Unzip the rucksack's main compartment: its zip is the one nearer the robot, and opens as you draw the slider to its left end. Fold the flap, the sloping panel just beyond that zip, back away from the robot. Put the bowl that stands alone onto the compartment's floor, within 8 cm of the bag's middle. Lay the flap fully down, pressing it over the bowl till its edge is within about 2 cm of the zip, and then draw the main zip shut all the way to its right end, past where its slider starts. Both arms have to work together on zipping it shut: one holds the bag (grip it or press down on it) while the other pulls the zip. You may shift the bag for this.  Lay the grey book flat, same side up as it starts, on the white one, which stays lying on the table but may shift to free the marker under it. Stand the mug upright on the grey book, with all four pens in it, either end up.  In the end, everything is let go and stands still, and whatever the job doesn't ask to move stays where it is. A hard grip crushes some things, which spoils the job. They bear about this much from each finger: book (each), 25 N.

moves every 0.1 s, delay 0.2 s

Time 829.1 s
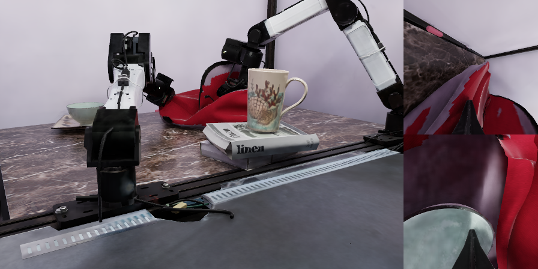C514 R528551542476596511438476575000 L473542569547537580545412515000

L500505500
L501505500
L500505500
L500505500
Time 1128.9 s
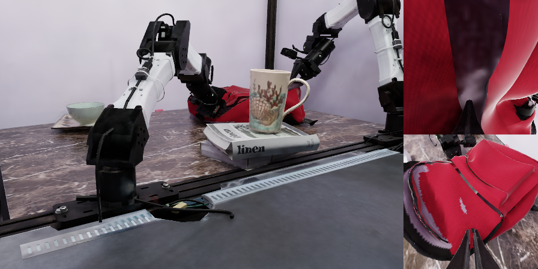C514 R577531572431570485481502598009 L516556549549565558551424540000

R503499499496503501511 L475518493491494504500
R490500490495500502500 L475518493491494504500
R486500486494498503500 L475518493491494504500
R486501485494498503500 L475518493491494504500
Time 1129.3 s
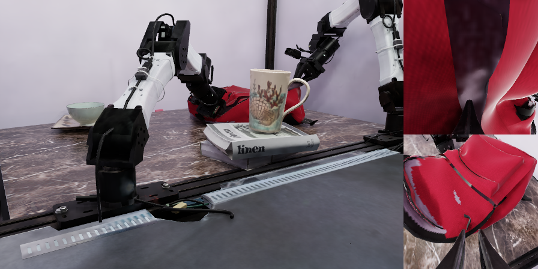C514 R582531577432572490486500599024 L516556549549565558551424540000

R487501484494498503500 L475518493491494504500
R487501484494498503500 L475518493491494504500
R490495483495502499500 L475518493491494504500
R492489483497505496500 L475518493491494504500
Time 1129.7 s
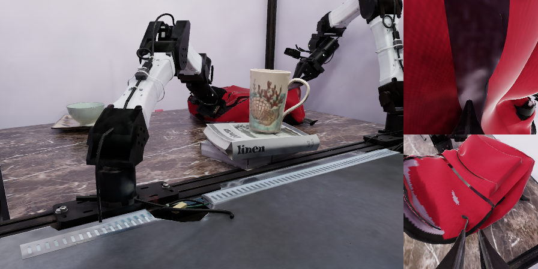C514 R581531577432573491487500599024 L516556549549565558551424540000

R495484483499509492500 L470518491491494504500
R500478485502511490500 L466518489491494504500
R497479484502512490500 L461518487491494504500
R493486482500511491500 L457516486491494504500
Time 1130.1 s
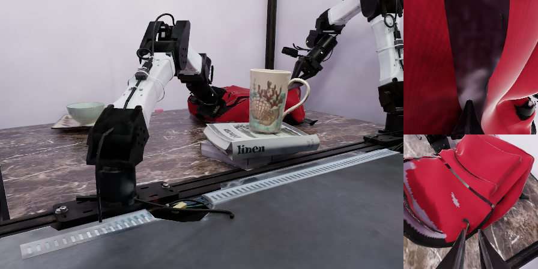C514 R581528576436577497493498600024 L516556549549564559551424540000

R488495479497508492500 L455516485491494504500
R485500478495506494500 L454517486491494504500
R484501478495505495500 L454517486491494505500
R484500477496505496500 L454517485491494505500
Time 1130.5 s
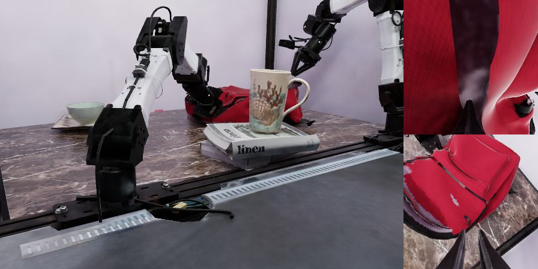C514 R578523574444582505502495600024 L512555547550564559551424540000

R484498477497504497500 L453518485491493505500
R484497477497504497500 L452518484491493505500
R488498481498503498500 L457518487490493505500
R490499482497502498500 L459518487490493505500
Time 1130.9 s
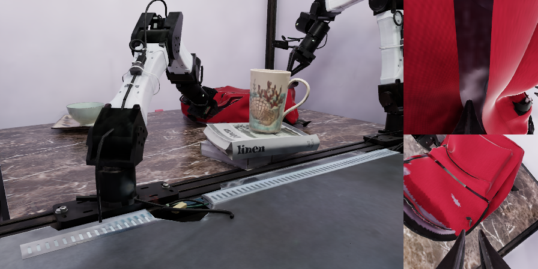C514 R573522570448585506505496600024 L508555545550563559551423539000

R491499483497502499500 L460519487490493505500
R490499483497502499500 L459519486490493506500
R491498483 L459519487490493505500
R493497485 L459519487490492506500
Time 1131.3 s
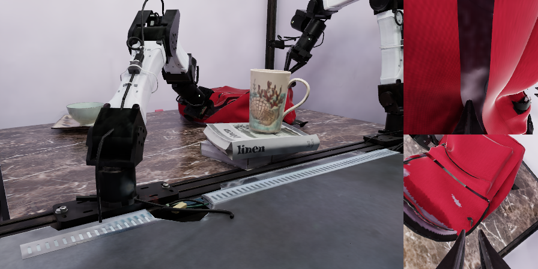C514 R571522568450587507508497600024 L506555544551563559551423538000

R496497487 L459520486490492506500
R497498489 L457520485490492506500
R497498488 L458520486490492506500
R497498488 L461520487489492505500
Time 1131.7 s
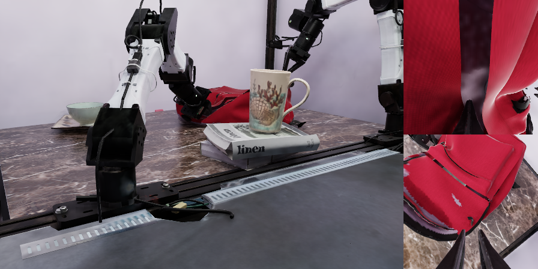C514 R570522567451587507510498600024 L504555543551563559551423538000

R497498488 L464520488489492506500
R497498489 L465520488490492506500
R497500492 L465520488489492506500
R498502495 L465520488489492505500
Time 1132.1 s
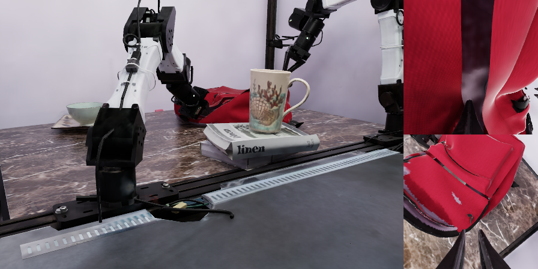C514 R570521565451587507509497600024 L502555543551563559551423538000

R498503497 L465520488489492505500
R499502498 L465520489489492505500
L466520488489492505500
L466520488489492505500
